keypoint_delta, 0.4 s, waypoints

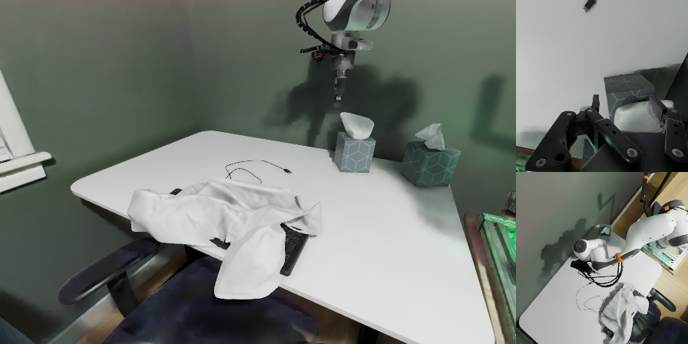R 280 172 903, 0 100 0, 23 0 97, 66. Camera 429, 0 44 90, 100 1 0

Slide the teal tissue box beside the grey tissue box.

R682499480482498509516500487
